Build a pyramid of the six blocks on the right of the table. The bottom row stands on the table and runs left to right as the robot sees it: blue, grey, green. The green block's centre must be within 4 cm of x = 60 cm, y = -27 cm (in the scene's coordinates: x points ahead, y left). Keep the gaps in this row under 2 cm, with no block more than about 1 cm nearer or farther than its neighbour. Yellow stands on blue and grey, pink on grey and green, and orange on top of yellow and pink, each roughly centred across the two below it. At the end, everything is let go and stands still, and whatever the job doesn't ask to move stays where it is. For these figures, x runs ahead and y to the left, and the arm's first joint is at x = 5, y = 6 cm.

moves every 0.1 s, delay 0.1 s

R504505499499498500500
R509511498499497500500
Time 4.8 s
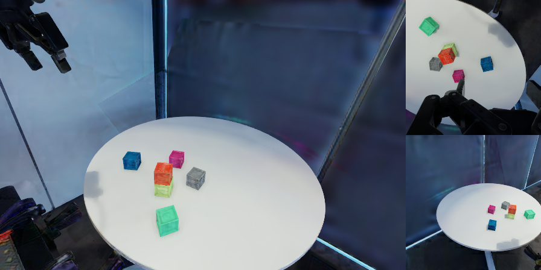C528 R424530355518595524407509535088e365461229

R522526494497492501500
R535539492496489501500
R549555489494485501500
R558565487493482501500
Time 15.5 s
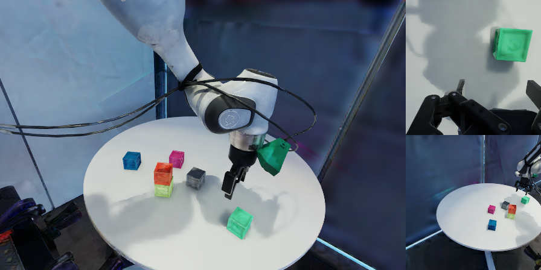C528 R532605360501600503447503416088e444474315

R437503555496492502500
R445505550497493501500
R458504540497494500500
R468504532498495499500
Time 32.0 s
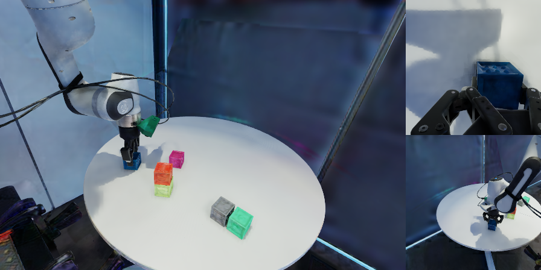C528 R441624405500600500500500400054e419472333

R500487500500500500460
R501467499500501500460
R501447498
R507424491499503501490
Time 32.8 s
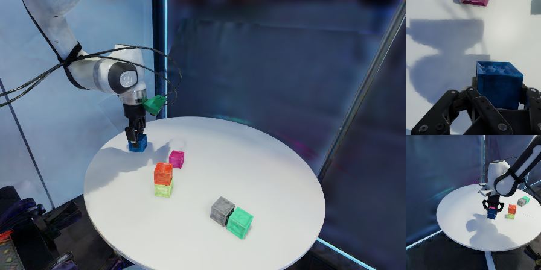C528 R450600406502600502493502400054e417461321

R557455439498515503490
R561470438498516503490
R562480439498516503490
R561488442498516503490
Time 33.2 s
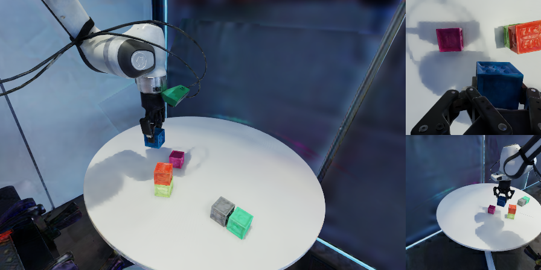C528 R474587390502600501474502404054e418454310

R561492445499517503490
R561498448499517503490
R563503452500517503490
R563517456500516504490
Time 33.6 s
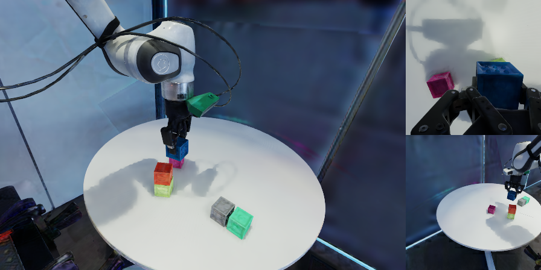C528 R496586373503600500455502411054e424455306

R562530460500515504490
R549547470500511504490
R538559481500508503490
R522560494500504502490
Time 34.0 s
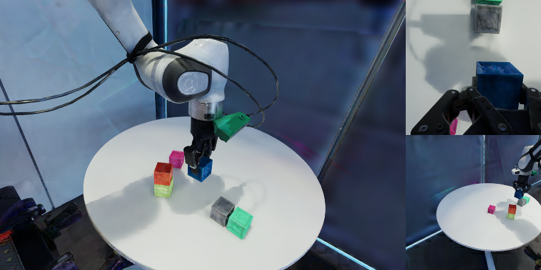C528 R511595361501600499443500418054e432460307

R511555502
R505540506
R503525507
R502510507
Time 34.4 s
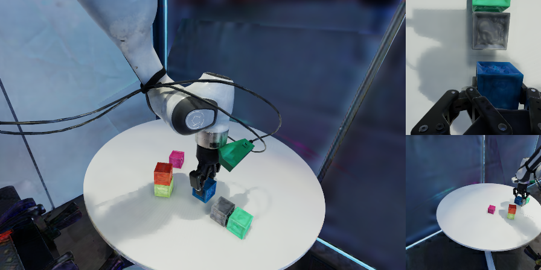C528 R515613359500600498441499419054e441469312

R501501506
R500497506
R499496505
R498497504
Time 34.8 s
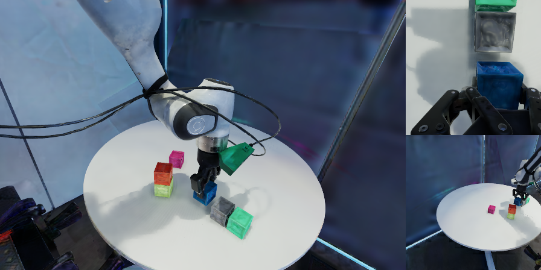C528 R516614359501600498441499419054e442471313

R498497504
R498497503
R498498502
R498498500
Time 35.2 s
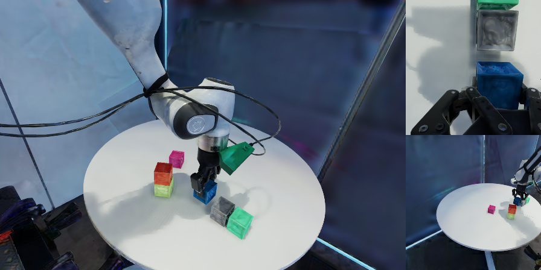C528 R516613361500600499441500420054e442471313

R498498499
R499498499
R499498499
R499498499
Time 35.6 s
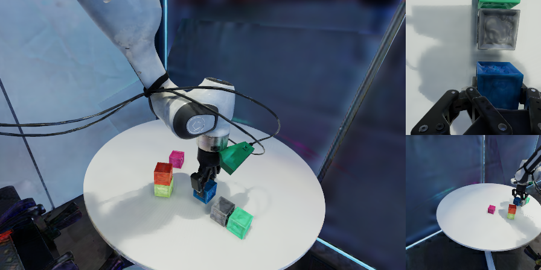C528 R516613361500600500441500419054e442471313

R499498499
R499498499
R499498499
R499498499
R499499499
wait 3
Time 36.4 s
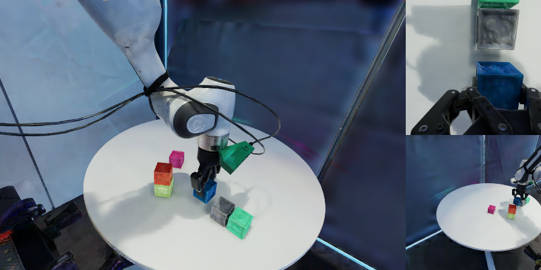C528 R515613361500600499441499419054e442471312

hold
R502506497
R505512495
R506520494
R507528494
R507532497
R508533501
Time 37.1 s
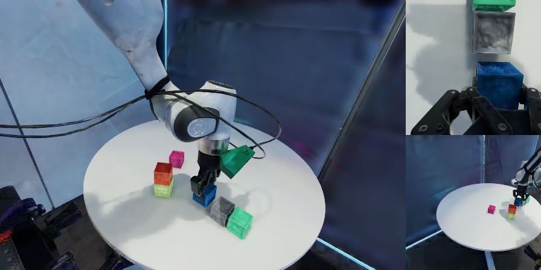C528 R515616358498600498441498419054e443472313

R509528504
R509523506
R509517506502500498490
R509512506502500498490
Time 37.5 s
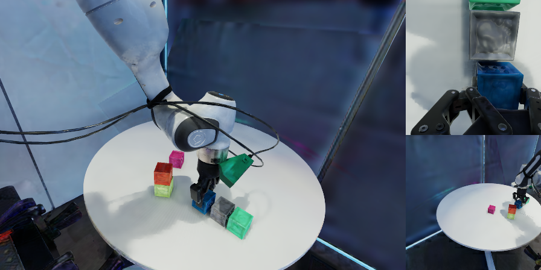C528 R515622357498600498441497419054e445475314

R508509505502500498490
R508509505502500498490
R507509505502500498490
R506509504502500498490
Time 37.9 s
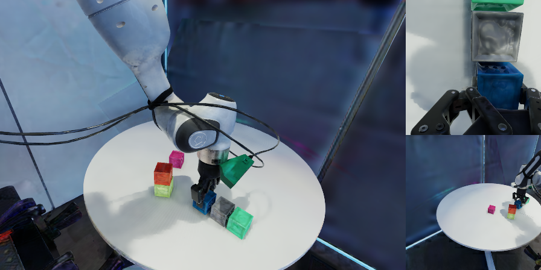C528 R516622358498600498441497419054e446476314

R505508504
R504506502
R503503502501500499535
R501501501501500500535
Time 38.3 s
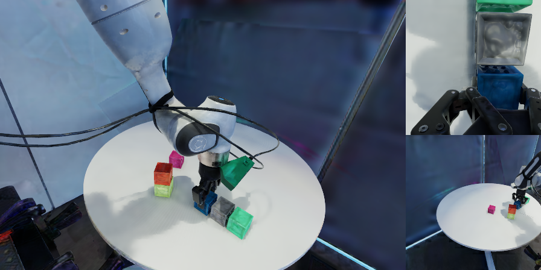C528 R517624359499600500441499419054e447478314

R500501500500500500535
R499500499500500500527
R499492500500500500518
R499484500500500500509
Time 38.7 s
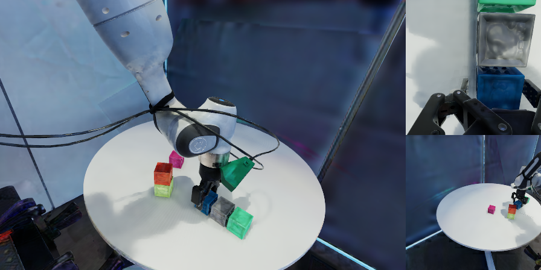C528 R518625359499600500441500419089e447478314

R498462501
R496441501
R486422512499496501500
R475411521498493502500
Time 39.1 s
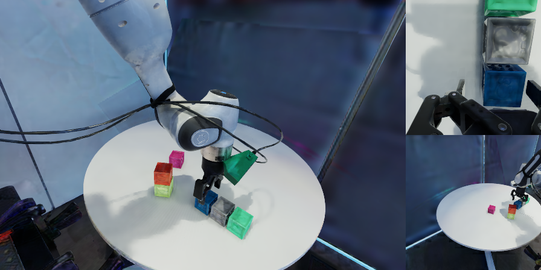C528 R520618361501600502441502419088e445475313

R460421538497488502500
R449437550497484501500
R443460560496481501500
R442478564495480500500
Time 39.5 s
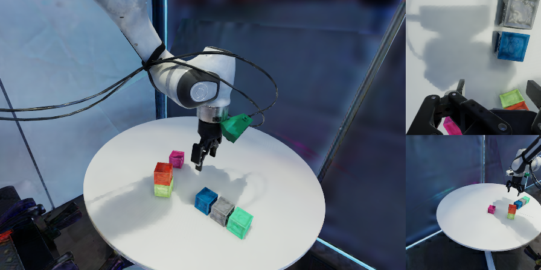C528 R510594379500600504453504412088e436465312

R445493565495480500500
R450501566495480500500
R458514562495482499500
R465525558495483499500
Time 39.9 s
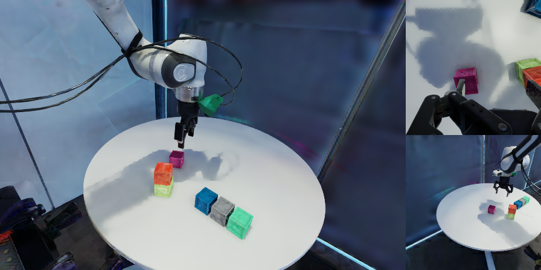C528 R494592399499600504471503404088e431466317

R478536541495488499500
R488543525495492499500
R499537510496496499500
R505529503497498499500
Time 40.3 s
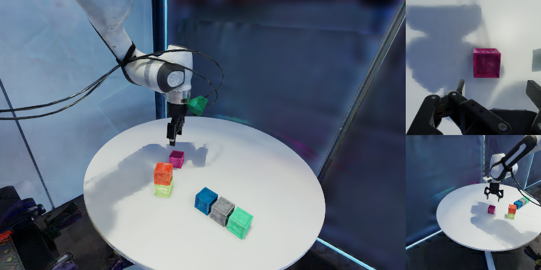C528 R484602412498600502483502401088e432473325

R507515501498499498500
R506505500498499497500
R506499499498499497500
R505498498498499497500
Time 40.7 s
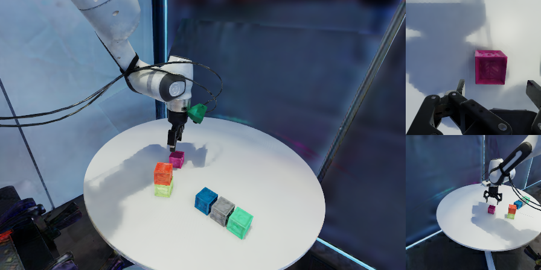C528 R485608413497600501484501401088e434478328

R504498497498499498500
R503499497498499498500
R502499497
R501499497
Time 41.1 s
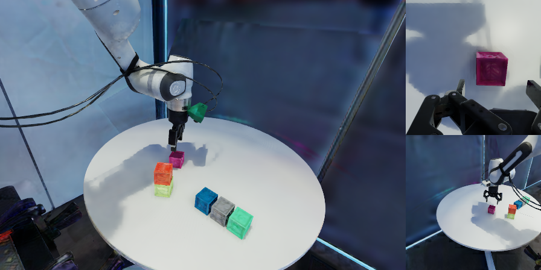C528 R485608413499600501485501401088e434478328

R501499498
R500499498
hold
R498499499
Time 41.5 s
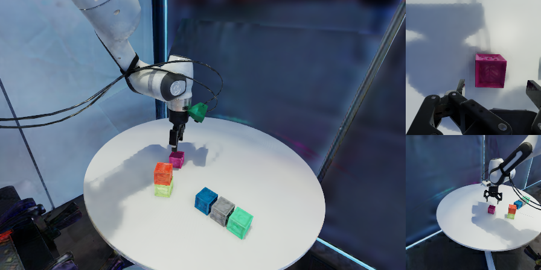C528 R486608413499600501485501401088e434478328

R498499499
R498499499
hold
hold
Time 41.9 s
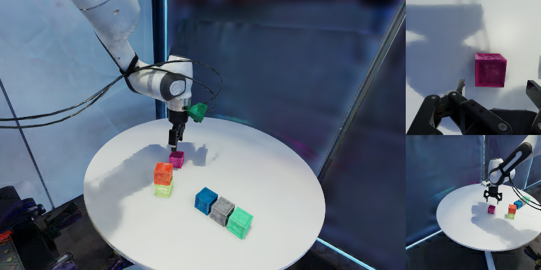C528 R486608413499600500485500401088e434478328

hold
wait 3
R500508500
R500516501
R501528502
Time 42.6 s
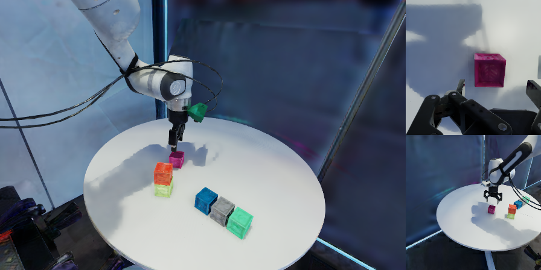C528 R486608413499600500485500401088e434478329

R501539503
R502543505501499499500
R504544508
R505536509
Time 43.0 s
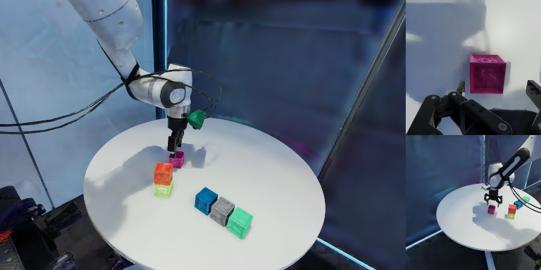C528 R485617411498600497485497401088e435482331

R505528509
R505518509503500499500
R505511509503500499500
R505507509503500498500
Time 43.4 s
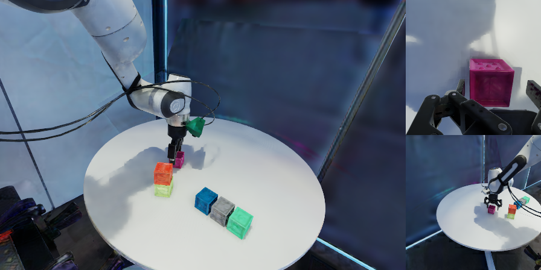C528 R485623411498600497486497401088e437486332

R504506508503500498500
R504506507502500499460
R503507507502500499460
R503507506502500499460
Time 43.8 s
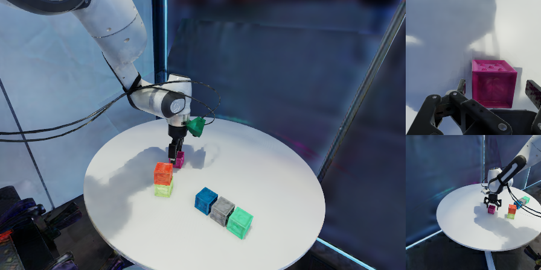C528 R486623412499600498486498401077e437487333

R502506504502500499460
R501504502501500499460
R501501501500500500460
R500492500500500500460
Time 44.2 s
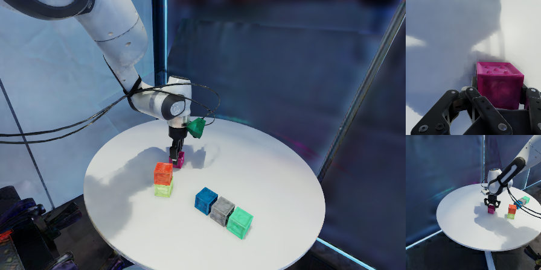C528 R486625413500600500486500401054e437488333

R500484499500500500460
R504464492500502500460
R508445485
R521437461499507501490
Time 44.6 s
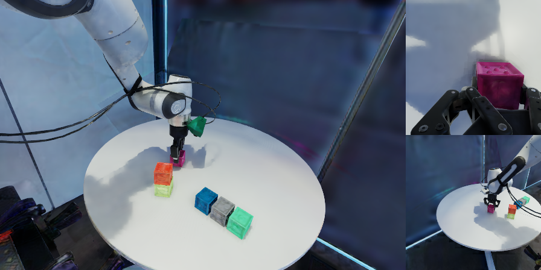C528 R489620415502600501485502401054e437485331

R531437437498511502490
R539449417498514503490
R540462407498516504490
R538473405499516505490
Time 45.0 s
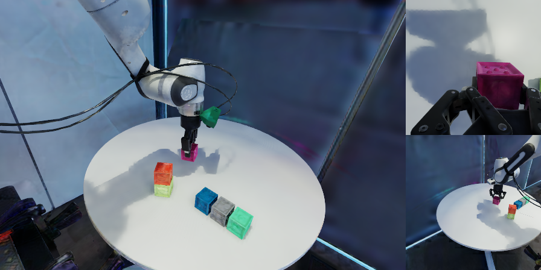C528 R505606399504600500472501404054e438477323

R536480407500515505490
R535483411500514505490
R536484414501514504490
R534486420501514504490
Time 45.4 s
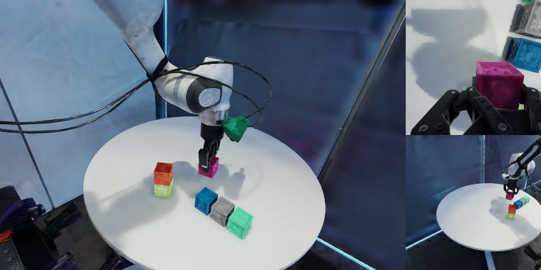C528 R522603372503600498456500410054e443472313

R533487424502513504490
R525489436502511504490
R519490447502509504490
R510490464502506504490
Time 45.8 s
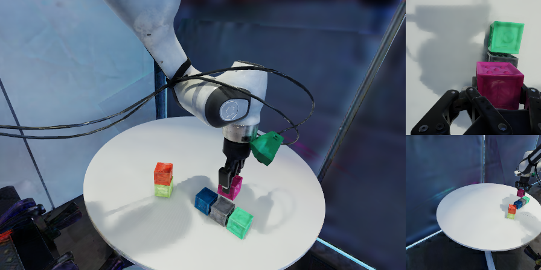C528 R536602351503600498443500418054e447471306

R503490478502503504490
R496490490502501504490
R492491497502500504490
R490492499502499504490
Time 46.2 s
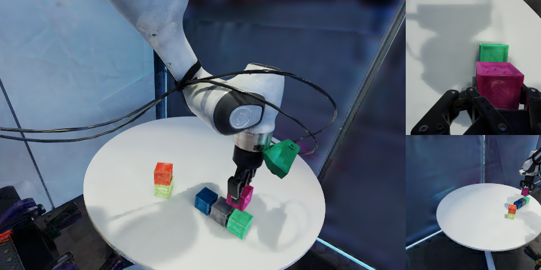C528 R539602345504600498440501420054e448471303

R490492499502499504490
R490492499502499504490
R490492499502499504490
R491492499501499504490
R493493498501499503490
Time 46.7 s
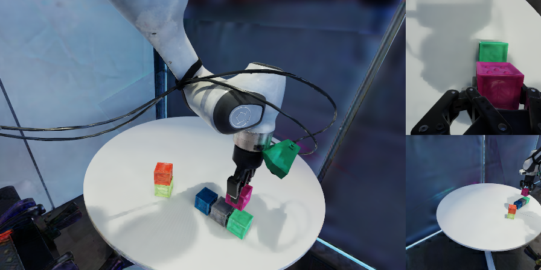C528 R538601345502600499440500420054e448471303

R495495498
R497499499
R497501499
R497503500
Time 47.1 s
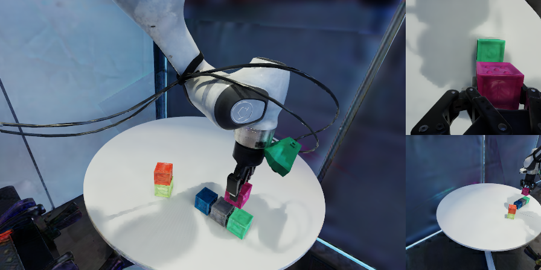C528 R537599345500600500441500419054e447470302

R498502500
hold
hold
hold
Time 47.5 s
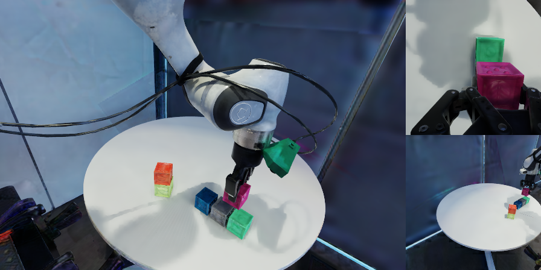C528 R536600345499600500441499419054e447470302

hold
R501506500
R502512499
R502519499
R504526500
R506530501
R507532502
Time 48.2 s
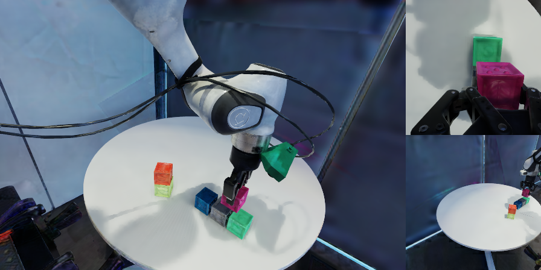C528 R535604344498600499441498419054e448471302

R507527503
R508522503
R509515504
R509510504
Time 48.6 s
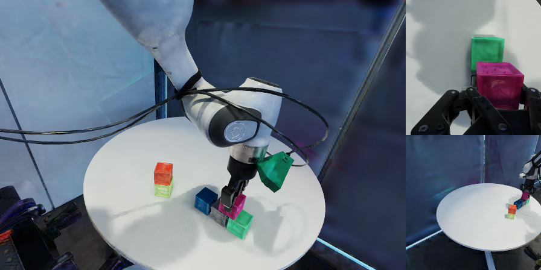C528 R534609344498600499441498419054e450473303

R510507504
R510506504
R510507504
R509507504
R508506504
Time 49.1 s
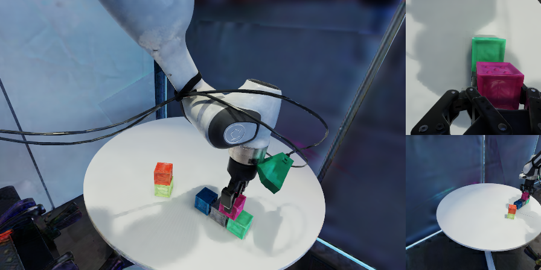C528 R535610344499600500441499419054e450474303

R507506503
R505503502500500499535
R503501501500500499535
R501499500500500500535
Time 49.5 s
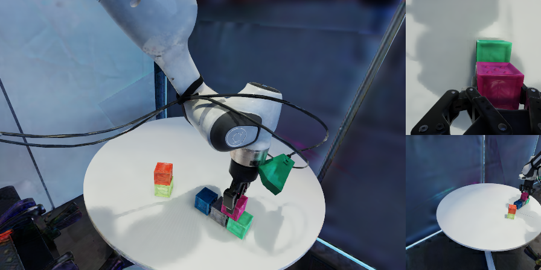C528 R537611345500600500441500419062e451475304

R499500499500500500527
R498492499500500500518
R498484499499500500509
R495463501499499500500
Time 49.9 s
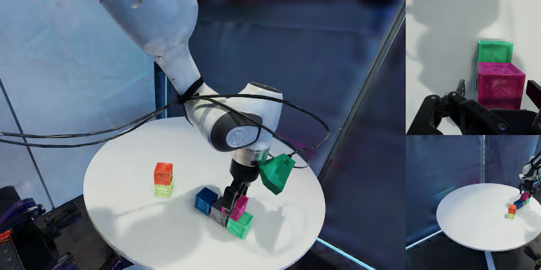C528 R537611345500600500441500419088e451475304

R490442502499498501500
R467434509499492501500
R447434516498486502500
R422452523498480502500
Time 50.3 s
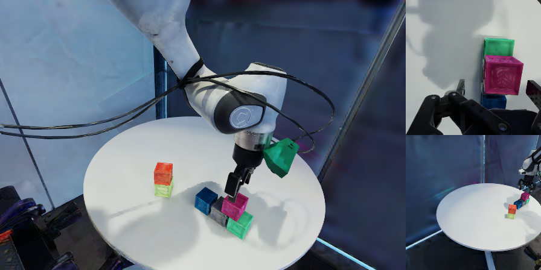C528 R537599349501600502444502417088e447470302

R405470526497476502500
R397488527497474501500
R396498526497474500500
R403503523498475499500
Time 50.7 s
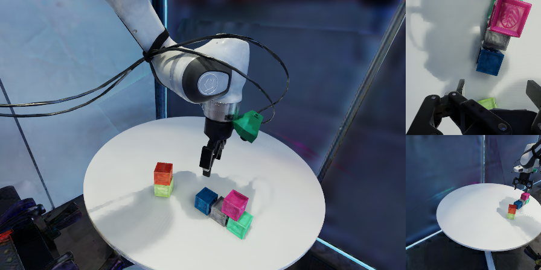C528 R511591363499600502467501406088e435459302

R410505521498475499500
R426504514498479499500
R438503510499482498500
R457501503499487498500
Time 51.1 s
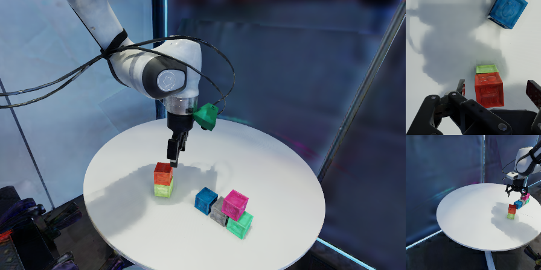C528 R487594373498600501489500401088e428456304

R469499498499490498500
R482497493499494498500
R490495490499497498500
R494494489
